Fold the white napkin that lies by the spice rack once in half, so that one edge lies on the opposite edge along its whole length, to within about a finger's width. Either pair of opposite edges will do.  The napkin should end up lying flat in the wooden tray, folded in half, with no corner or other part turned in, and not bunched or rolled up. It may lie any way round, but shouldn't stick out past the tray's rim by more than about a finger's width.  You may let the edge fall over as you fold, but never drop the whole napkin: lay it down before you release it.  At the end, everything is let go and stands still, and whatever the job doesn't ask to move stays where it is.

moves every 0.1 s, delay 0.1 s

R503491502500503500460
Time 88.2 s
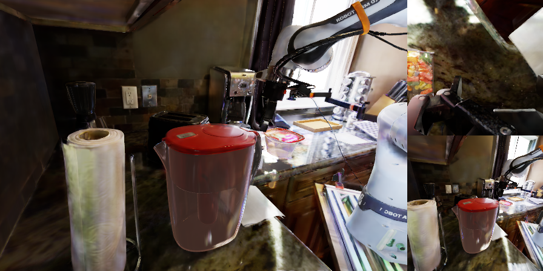C521 R556559417481597487476482404088e660457359

R505483503500506500460
R511466507499512500460
R517450509499517499460
R527434515498522499468
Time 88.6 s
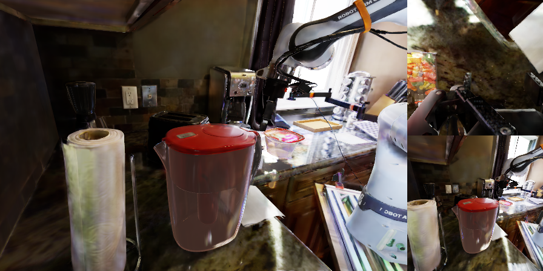C521 R557554419480597487468481407056e662458356

R535424519499526499478
R545423524499529499488
R551426527499530498500
R558434530499530498500
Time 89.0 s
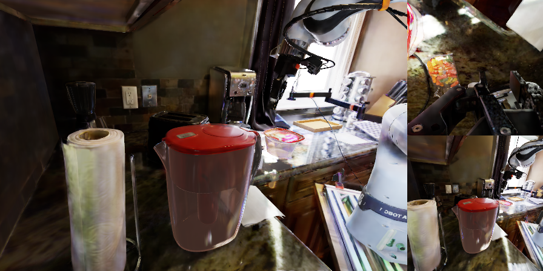C521 R567533426476597491445479419033e667461348

R561441533498530497500
R564449536498530497500
R567454539497530497500
R569460541497531497500
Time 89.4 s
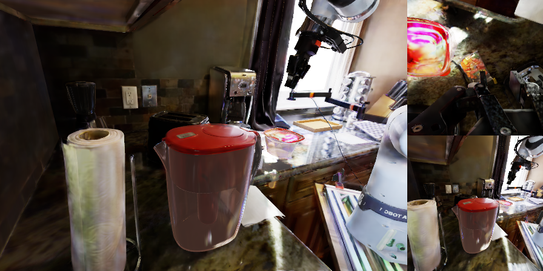C521 R585517437474597497423478440033e669464340

R571464542496531496500
R573470544496531496500
R573474545496530496500
R574480547496530496500
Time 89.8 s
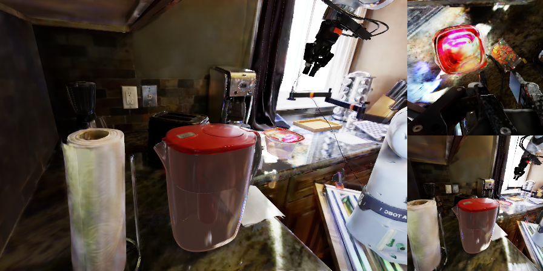C521 R606507449474597503409476467033e666463337

R574483548495530496500
R575488548495530496500
R575491549494530496500
R576495549494531495500
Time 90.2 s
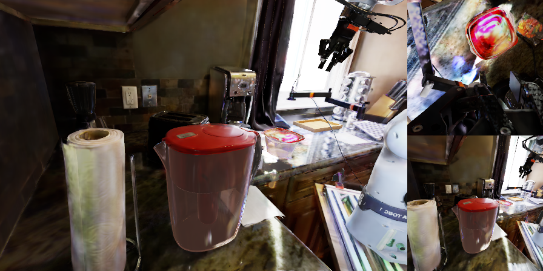C521 R628504463475597508403476496033e661460341

R576497549494531495500
R576501550495531495500
R576503551495531496500
R575507553496531496500
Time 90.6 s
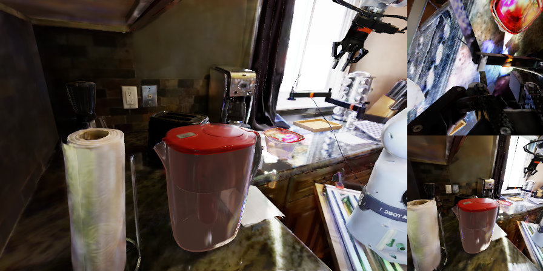C521 R651505475480597510406478526033e655456350

R573509555497531497500
R572512556497531497500
R572515557497531497500
R573519557496531496500
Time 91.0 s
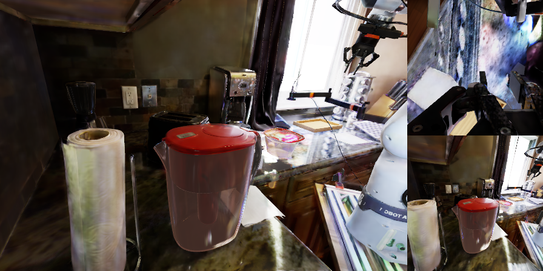C521 R672509488483598513419478554033e647454366

R574522557496531495500
R575526557496531494500
R575531557495530493500
R569533552495527493500
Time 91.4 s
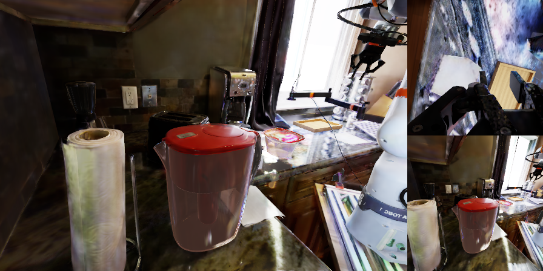C521 R693516501486598516440479577033e638458389

R562534546494524494500
R546528536495519496500
R534520529496515498500
R518509519497510500500
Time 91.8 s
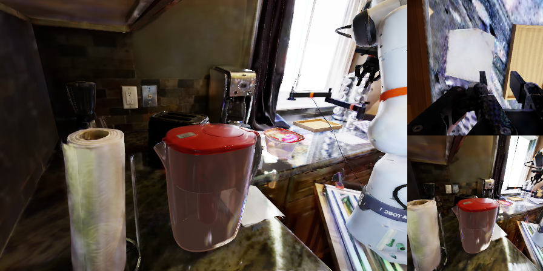C521 R710527512495599514457485589033e636467408

R507500512498505501500
R500495507499503501500
R497494505
R496495503
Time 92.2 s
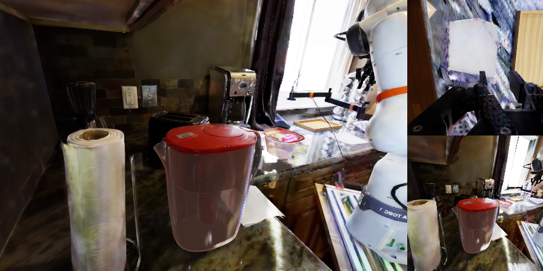C521 R712528514497599513461486591033e637471413

R496497502
R497498502
R498500502
hold
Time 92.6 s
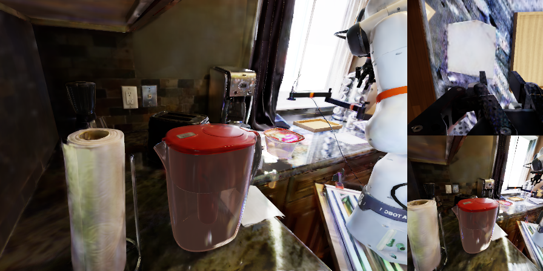C521 R711526515495599513462486591033e638471413

hold
hold
hold
hold
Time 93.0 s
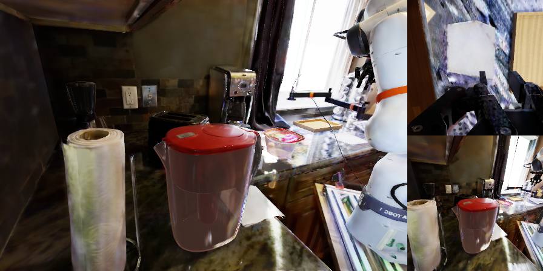C521 R711527515495599513462486591033e638471414

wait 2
R502503499e502500500
R508513496498501500500e505501501
R517529492496503500500e511503501
R527548486494505499500e517504502
R535564481492506498500e521504501
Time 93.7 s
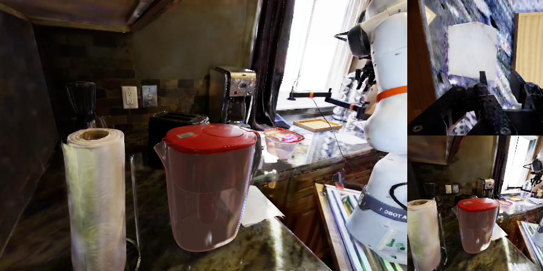C521 R714532514493599510464488593033e641472415

R537575478492506497500e524504499
R534581476492505496500e525503497
R527581476493504496500e525501494
R519577477494502496500e525499490
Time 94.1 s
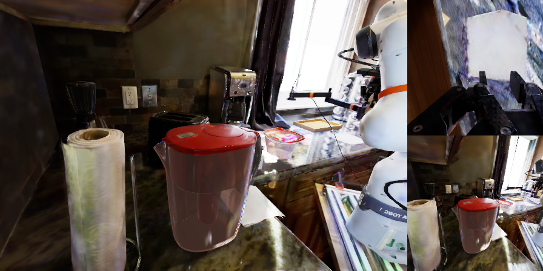C521 R725556507495600502471497596033e650475415

R510569480496500496500e524497487
R503560484498498496500e522495485
R497550489500496495500e519494484
R492540492501495495500e516492483
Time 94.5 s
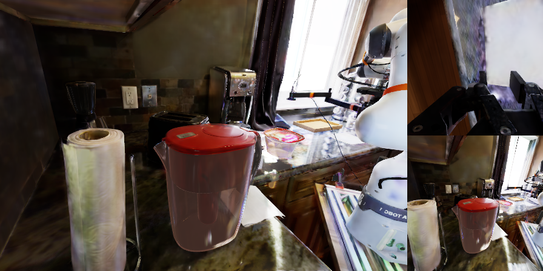C521 R729576503496600498472501596033e658477414

R489531495502495495500e512491483
R487521496502495496500e507490485
R489513495502495496500e502490487
R491506494501496496500e497490490
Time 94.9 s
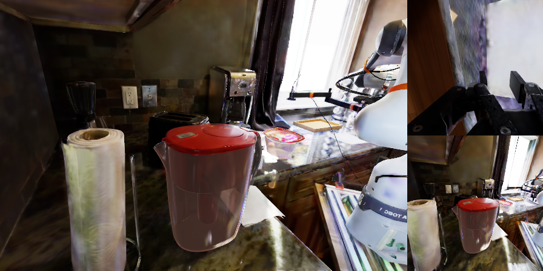C521 R727584504497600500470499595033e663477411

R493502493500497496500
R493501492500497496500
R494501492500497496500
R494502492499497496500
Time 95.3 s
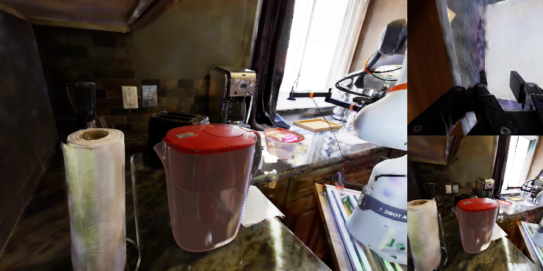C521 R727584504498600501469498595033e664476410

R493503491499498497500
R493504491
R495505493
R498505496
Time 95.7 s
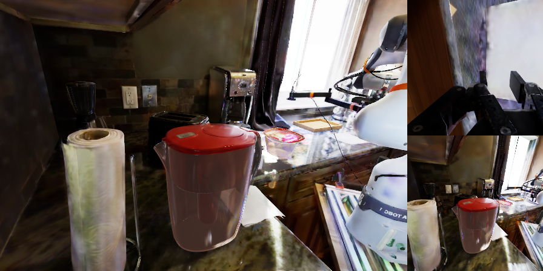C521 R726584502500600501467499594033e663474409

R500503499
R501502501
R501500502
R502500502
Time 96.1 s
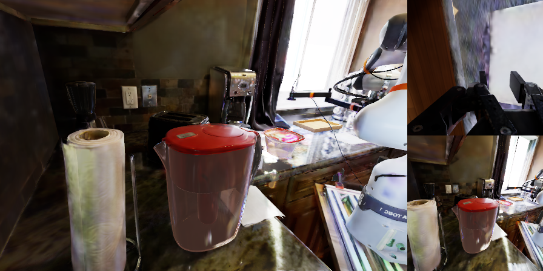C521 R725584501500600500467500594033e662474408

R502500502
R503500502
R503500502
R502500502
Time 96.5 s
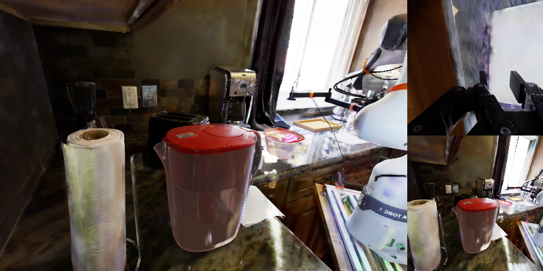C521 R725584501501600500467500594033e662474408

R502500502
R501500502
R501500502
R501501502
R500501502
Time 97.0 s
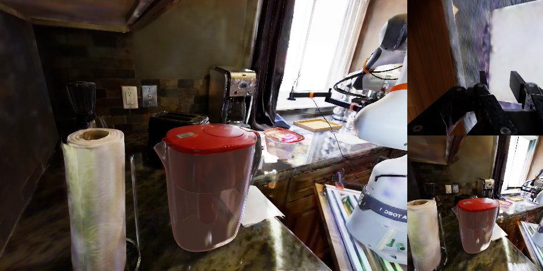C521 R726584502501600500467500595033e662474408

R500502501
R500502501
hold
hold
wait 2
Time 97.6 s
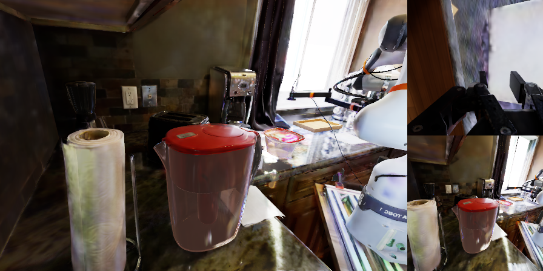C521 R726584502501600500467500594033e662475409

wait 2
R501510500500499501500
R503520500
R503528501500498501500
R504530502
R505527504
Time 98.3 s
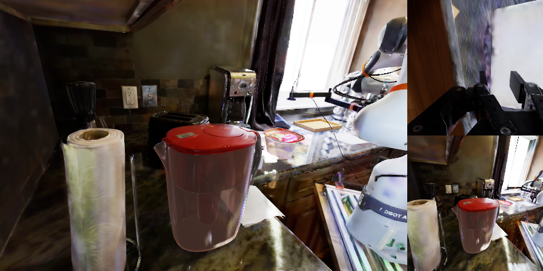C521 R726590501500600499467501595033e664476411

R505521504501497500500
R504516504502497499500
R504512504502498499500
R503509503502498499500
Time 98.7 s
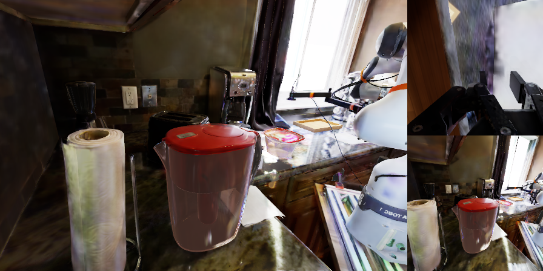C521 R726596502500600499467501594033e665479413

R503508502
R502508502
R502508502
R502508502
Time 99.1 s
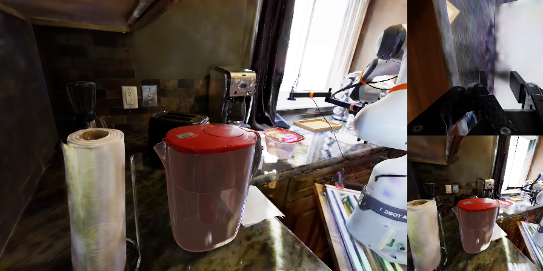C521 R726599502500600499467501594033e666480413

R502507502
R502505502
R502504502
R502504502502498500467
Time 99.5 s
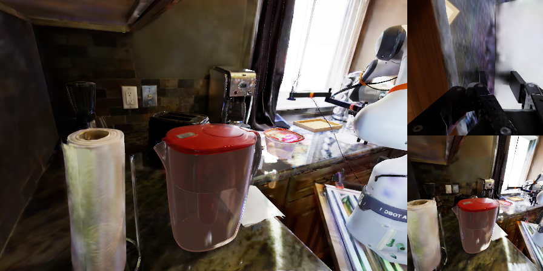C521 R726599502500600499467501594033e666481414

R502504502502498500467
R501504501501498500469
R500504499500499500479
R499505498500499501489
